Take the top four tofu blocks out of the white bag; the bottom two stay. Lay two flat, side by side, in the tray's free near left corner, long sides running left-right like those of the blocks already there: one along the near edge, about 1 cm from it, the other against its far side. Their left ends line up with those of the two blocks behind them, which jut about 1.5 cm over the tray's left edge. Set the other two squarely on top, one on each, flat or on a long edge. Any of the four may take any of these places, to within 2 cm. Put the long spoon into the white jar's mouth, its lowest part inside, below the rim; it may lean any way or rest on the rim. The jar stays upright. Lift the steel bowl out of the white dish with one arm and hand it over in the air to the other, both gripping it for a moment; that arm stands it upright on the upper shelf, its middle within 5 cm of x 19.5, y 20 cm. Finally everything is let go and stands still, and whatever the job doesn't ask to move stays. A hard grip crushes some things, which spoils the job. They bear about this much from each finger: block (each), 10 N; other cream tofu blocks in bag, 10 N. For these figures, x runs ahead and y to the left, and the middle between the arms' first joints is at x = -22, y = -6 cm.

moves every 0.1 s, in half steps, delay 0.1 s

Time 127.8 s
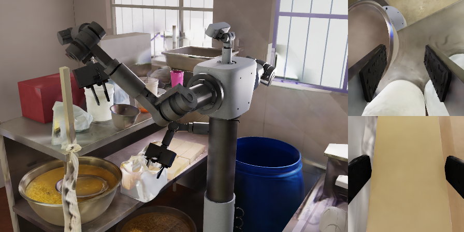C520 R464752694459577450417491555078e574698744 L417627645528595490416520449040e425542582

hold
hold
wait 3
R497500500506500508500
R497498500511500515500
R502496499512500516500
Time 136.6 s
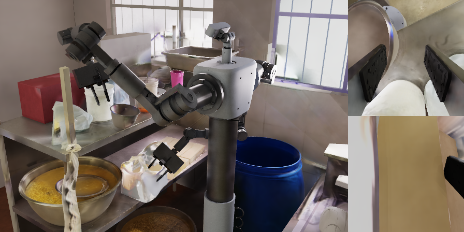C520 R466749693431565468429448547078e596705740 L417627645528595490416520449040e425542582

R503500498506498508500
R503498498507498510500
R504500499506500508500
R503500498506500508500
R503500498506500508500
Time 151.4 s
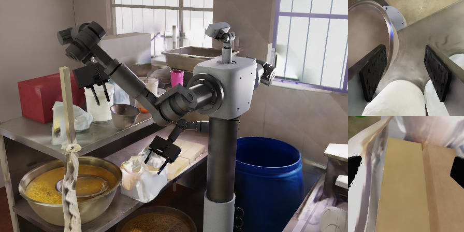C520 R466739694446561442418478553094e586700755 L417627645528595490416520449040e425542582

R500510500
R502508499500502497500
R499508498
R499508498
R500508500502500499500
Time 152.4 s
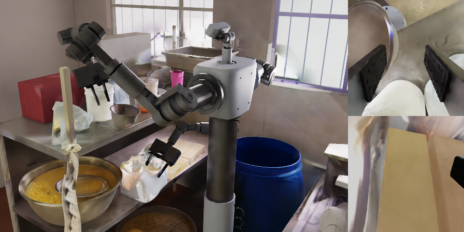C520 R466744694447564445418478554094e585700753 L417627645528595490416520449040e425542582

R500504500
hold
R500502500
R499504498
R497504500
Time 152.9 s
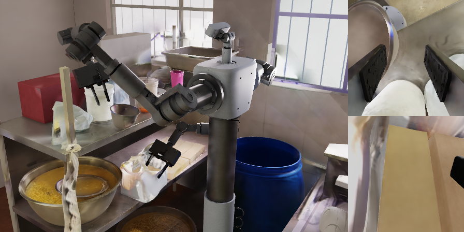C520 R466745694447564445419478554094e585700753 L417627645528595490416520449040e425542582

R500504500502500499500
R500502500
R499502498
R499502498
hold
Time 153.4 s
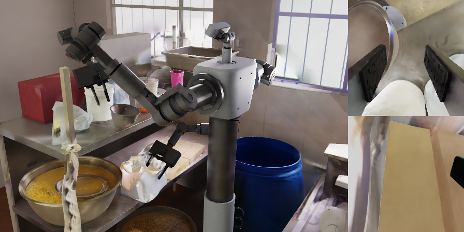C520 R467746693447565446418478554094e585700752 L417627645528595490416520449040e425542582

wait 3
R497506502504502499494
R494514505506502498494
R492514503506502498500
R492512503506502498500
R494510502506500498500
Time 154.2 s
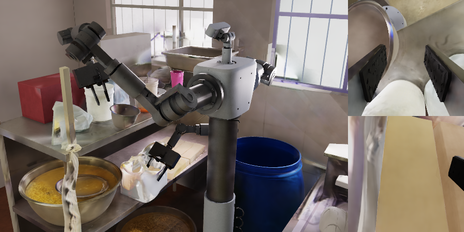C520 R466749694447568449419478554090e584700751 L417627645528595490416520449040e425542582

R497508502
R498508501503502498500
R498508501
R499508498502500496500
R500508500
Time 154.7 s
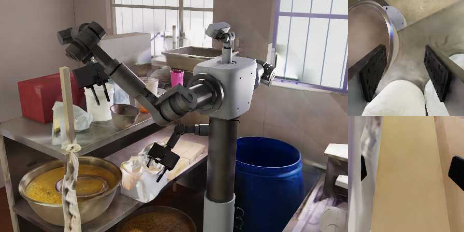C520 R465752694448571452419477554090e583700750 L417627645528595490416520449040e425542582

R498506501502502499500
R498504501
R499504498499500496500
R500506500500500493500
R498504501500500493500
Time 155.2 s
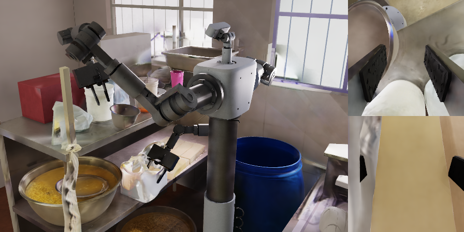C520 R465754694451573453418479554090e581699749 L417627645528595490416520449040e425542582

R499504498498500494500
R499504498498502494500
hold
R500500500495500494500
R502502499492500489500
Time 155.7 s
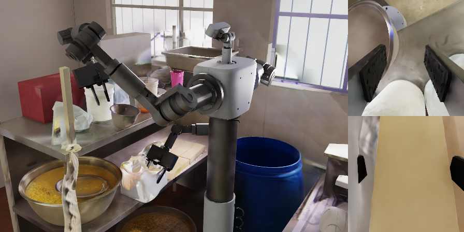C520 R465755694454575452418485555090e578698749 L417627645528595490416520449040e425542582

R502504499492500489500
R502502499497500492500
R502502499
R502504499499500496500
R502504499
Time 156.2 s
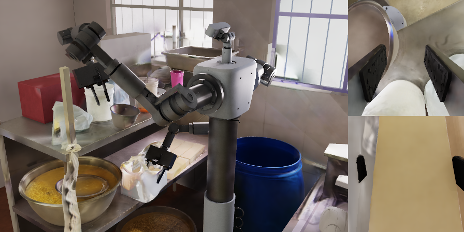C520 R465755694460576449417493555090e574697749 L417627645528595490416520449040e425542582

R502502499500500497500
R499500498
hold
hold
hold
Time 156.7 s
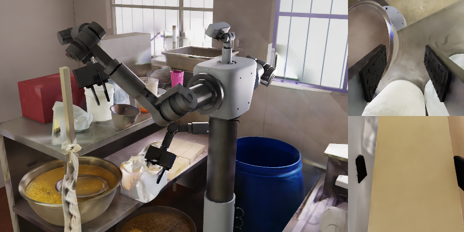C520 R465755694461577449417494555090e573696749 L417627645528595490416520449040e425542582

hold
R503500500
R504500499
R505500496
R503498498
R503496498501500504500
R505492496502500506500
R504496499
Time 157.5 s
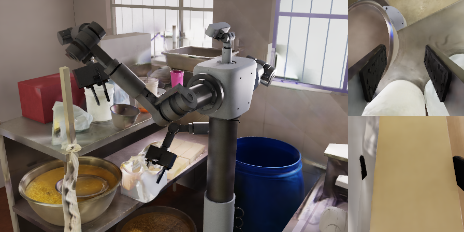C520 R465754693459576450417492555090e574697749 L417627645528595490416520449040e425542582

hold
hold
hold
R500500500500500500485
R497500502500500500485
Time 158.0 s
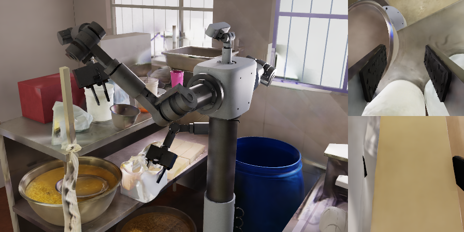C520 R465754693458576450417491555085e575697749 L417627645528595490416520449040e425542582

R497500502500500500493
R496500501
R496500501
R495500504503498500500
R497500502503498500507
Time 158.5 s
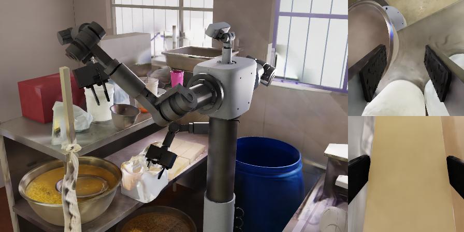C520 R465754694459576450417492555077e575697749 L417627645528595490416520449040e425542582

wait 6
R498496501500500503500
R500492500501500504500
R500492500505500506500
R498492501506500508500
R497488500499500498500
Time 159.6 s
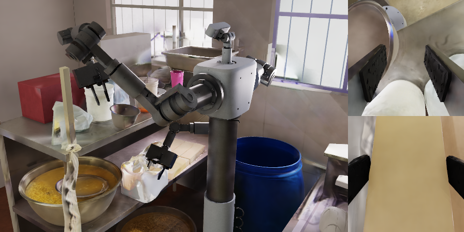C520 R465753693456576452417487555077e576697749 L417627645528595490416520449041e425542582

R498484501492500489500
R500486500500500500500
R500492497508500514500
R500498497505500511500
R500500500
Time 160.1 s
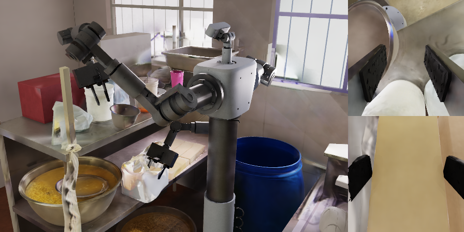C520 R466751693456576453417486554077e577698750 L417627645528595490416520449041e425542582

hold
hold
R498504501499500498514
R498506504498502497507
R500506503
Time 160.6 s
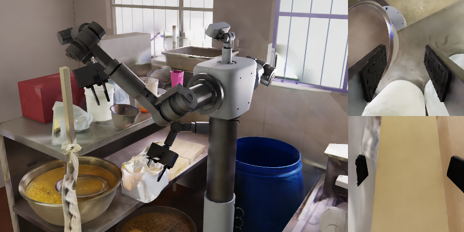C520 R466751693456576452417486554086e577698749 L417627645528595490416520449041e425542582

R498506501498500497500
R498506501
R498504501498500497500
R498504501
R498504501
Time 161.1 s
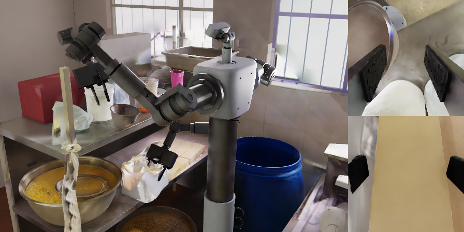C520 R466753693458576451417490555085e576697749 L417627645528595490416520449041e425542582

R500504500499500498500
R500504500
R498504501
R498504501
R500504500499500498500
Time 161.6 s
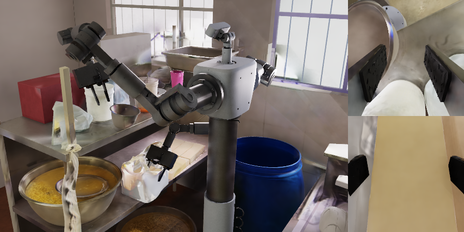C520 R466754693459576450417491555085e575697749 L417627645528595490416520449041e425542582

R500504500
R497504500
R497504500
R500504500499500498500
R500504500
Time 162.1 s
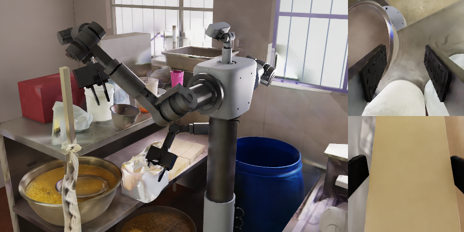C520 R466756693460576450417492555085e575697749 L417627645528595490416520449041e425542582

hold
hold
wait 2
R502496499500500497500
R502494499
R502494499
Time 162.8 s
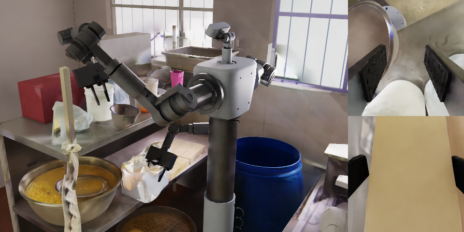C520 R466756693461577450417493555085e574697749 L417627645528595490416520449041e425542582

R504494499
R504494499501498502500
R503492498
R502496499
hold
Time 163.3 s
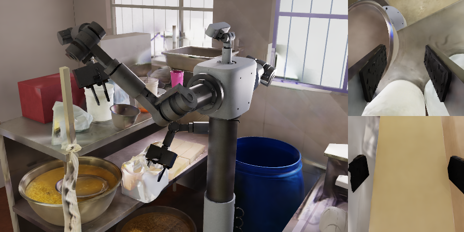C520 R466753693460577450416492554085e574697749 L417627645528595490416520449041e425542582

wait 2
R502502499
R502504499498502501500
R500506500
R500506500
hold
R500500500
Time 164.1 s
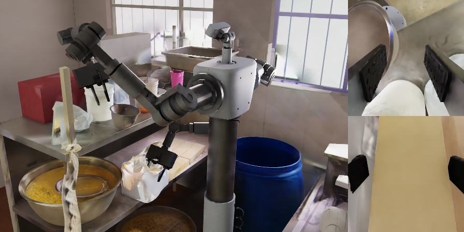C520 R466754693459576450417492555085e575697749 L417627645528595490416520449041e425542582

R502498499
hold
R502498499
R502496499
R503496498
R503496498
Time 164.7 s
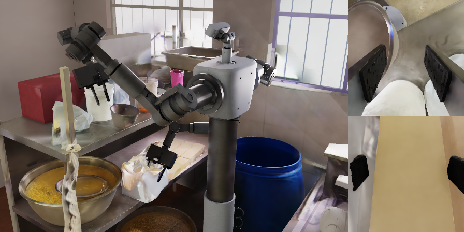C520 R466753693459576450417491555085e575697749 L417627645528595490416520449041e425542582

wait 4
R498500501
R498502501
R498504501
R495504504
hold
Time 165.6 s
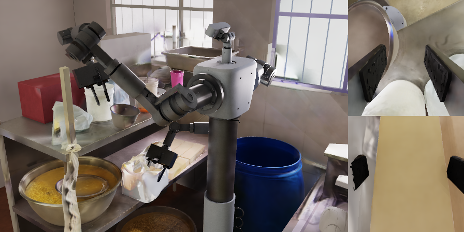C520 R466753693459576450417492555085e575697749 L417627645528595490416520449041e425542582

R500502503
R500502500
R498504501
R498504501
hold
hold
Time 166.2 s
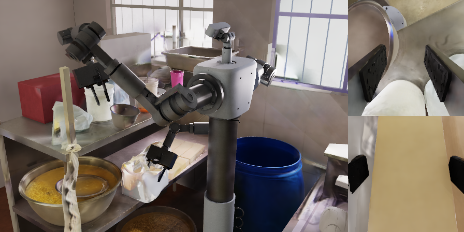C520 R466754693459576450417492555085e575697749 L417627645528595490416520449041e425542582

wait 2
R498500501502500499495
R497498502502500499495
R497498502500500500495
R496500501500500500495
R496500501500500500495
R497498502500500500495
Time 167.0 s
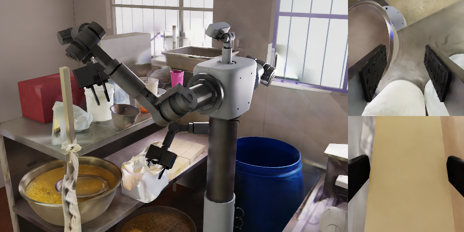C520 R466754693460577450417492555080e574697749 L417627645528595490416520449041e425542582

R497496502500500500495
R498494501500500500507
R500496500
hold
hold
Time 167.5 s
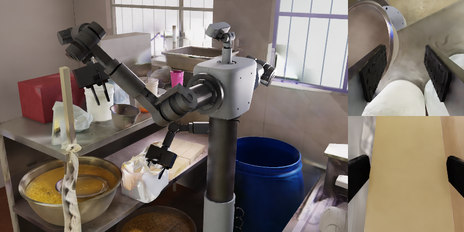C520 R466754693460577450417492555079e574697749 L417627645528595490416520449041e425542582

hold
R498498501
hold
R500498500
R499496498501500502500
R500498497
R500498500
R500498500502500503500
hold
R500498500
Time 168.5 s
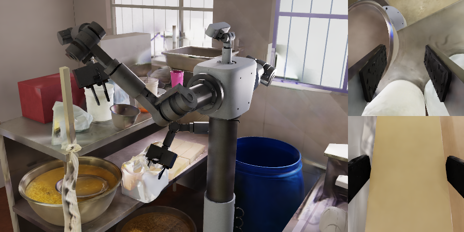C520 R466753693459577451417490555079e575697749 L417627645528595490416520449041e425542582

R500498500502500503500
R499496498505500506500
R500496500505500506500
R502496499505500506500
R502496499506500508500
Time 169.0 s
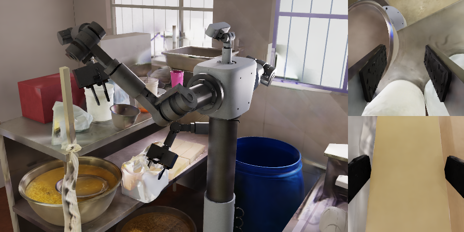C520 R466753693456577453417486554078e577698749 L417627645528595490416520449041e425542582

R502496499507500510500
R502496499507500510500
R502496499504500509500
R502496499505500511500
R500496500505500506500
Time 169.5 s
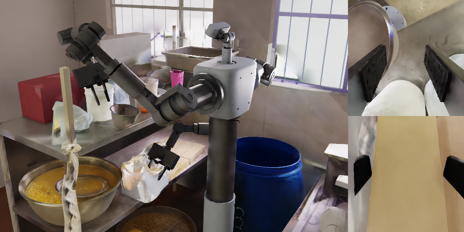C520 R466752693450575457419477554078e581699748 L417627645528595490416520449041e425542582

hold
hold
hold
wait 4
R500504503496500495514
R501504504493498490510
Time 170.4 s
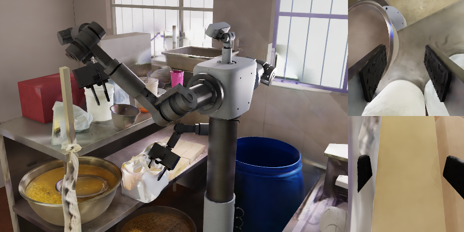C520 R466751692449575457419476553082e581700748 L417627645528595490416520449041e425542582

R499502506494498492500
R497502502494500492500
R497504500493500490500
R497504500493500490500
R498502501495500494500
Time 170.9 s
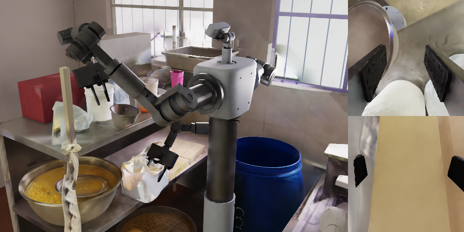C520 R466753693456576452417486554088e577698749 L417627645528595490416520449041e425542582

R498500501
R500504500499500498500
R502504499498500497500
R502504499
R499504498499500498500
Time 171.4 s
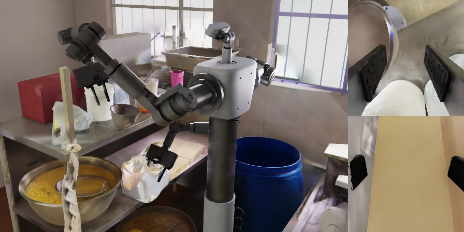C520 R466754693459576450417490555088e575697749 L417627645528595490416520449041e425542582

R500504500
R502502499
R503502498499500498500
R503502498
R503504498
R503502498
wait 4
R497500500500500500495
R496498501499500498495
R497498502499500498495
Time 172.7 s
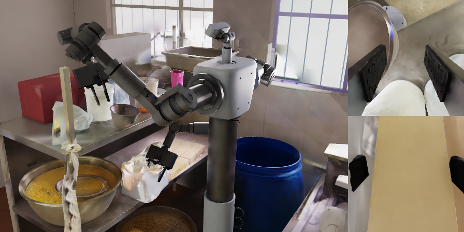C520 R466754693460576450417492555085e575697749 L417627645528595490416520449041e425542582

R497500502500500500495
R496498501502500499495
R497498500500500497495
R499496498500500500495
R502494499501500502495
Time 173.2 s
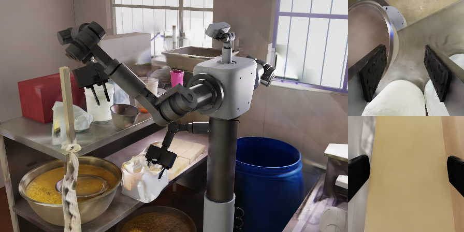C520 R466754693461577450416493554080e574696749 L417627645528595490416520449041e425542582

R500498500500500500495
R500500500500500500507
hold
hold
hold
